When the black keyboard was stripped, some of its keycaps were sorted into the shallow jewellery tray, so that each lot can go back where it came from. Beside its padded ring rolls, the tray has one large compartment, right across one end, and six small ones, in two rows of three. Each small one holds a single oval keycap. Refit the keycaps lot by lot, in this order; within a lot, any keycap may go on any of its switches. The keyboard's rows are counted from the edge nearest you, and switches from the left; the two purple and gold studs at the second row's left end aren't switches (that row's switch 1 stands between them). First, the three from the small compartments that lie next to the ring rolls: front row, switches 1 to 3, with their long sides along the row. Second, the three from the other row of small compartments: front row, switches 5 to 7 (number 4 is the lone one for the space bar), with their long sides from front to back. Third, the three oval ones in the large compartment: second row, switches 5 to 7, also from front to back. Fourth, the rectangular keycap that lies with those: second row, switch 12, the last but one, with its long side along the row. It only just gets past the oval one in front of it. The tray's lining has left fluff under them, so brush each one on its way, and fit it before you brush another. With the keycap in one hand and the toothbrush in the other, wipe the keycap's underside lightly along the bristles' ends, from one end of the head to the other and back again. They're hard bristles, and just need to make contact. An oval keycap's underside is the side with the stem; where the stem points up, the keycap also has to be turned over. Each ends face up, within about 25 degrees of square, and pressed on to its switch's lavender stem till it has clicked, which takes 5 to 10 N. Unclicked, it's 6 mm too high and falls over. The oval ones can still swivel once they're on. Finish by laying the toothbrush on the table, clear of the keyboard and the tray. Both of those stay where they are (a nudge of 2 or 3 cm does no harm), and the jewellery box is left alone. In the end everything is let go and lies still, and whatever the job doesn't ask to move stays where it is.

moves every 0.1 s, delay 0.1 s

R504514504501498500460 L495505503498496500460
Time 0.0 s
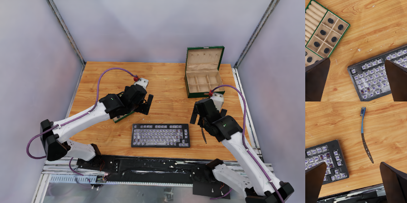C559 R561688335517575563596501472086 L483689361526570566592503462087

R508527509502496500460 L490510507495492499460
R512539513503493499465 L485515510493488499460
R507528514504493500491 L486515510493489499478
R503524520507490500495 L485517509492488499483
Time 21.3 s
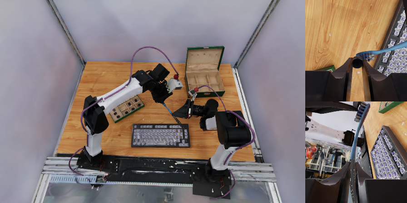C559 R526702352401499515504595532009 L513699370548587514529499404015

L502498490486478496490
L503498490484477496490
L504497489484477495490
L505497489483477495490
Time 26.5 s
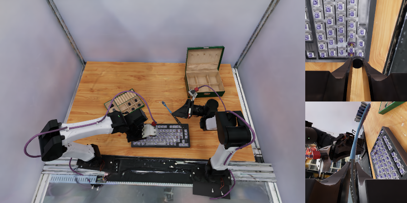C559 R526702352401499516504595532009 L477722322535594499503497400015

L493512498501503504490
L492515498500503505490
L491517497499502506490
L491517496499502506490
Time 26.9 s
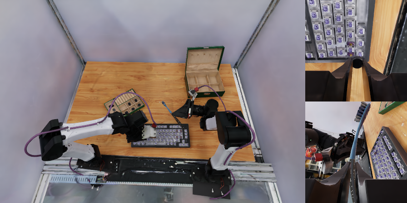C559 R526702352401499516504595532009 L477723322532595499501498400015

L492513497500502504490
L493510497500502503490
L494508498
L494508498
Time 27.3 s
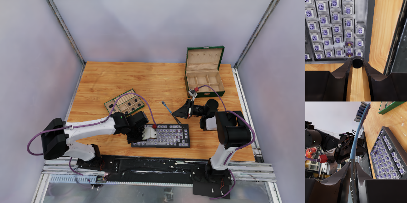C559 R526702352401499516504595532009 L476725322530595497501497400015

L494508498
L494507498
L495506498
L497504499
L499502499
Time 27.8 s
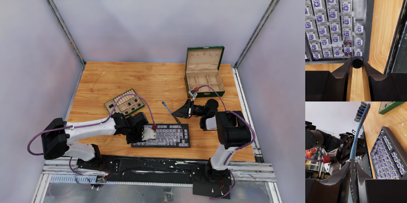C559 R526702352401499516504595532009 L475727321528596497500497400015

L499500500
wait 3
L498506499499500503490
L496512497497500506490
L496515498498500505490
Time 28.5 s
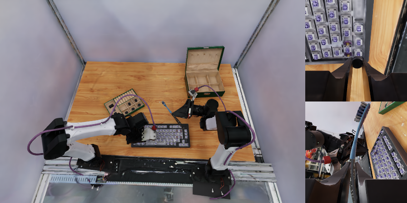C559 R526702352401499516504595532009 L474727321527596497499497400015

L497515498498500503490
L496514498498500503490
L494515498498499504490
L490518496497499507490
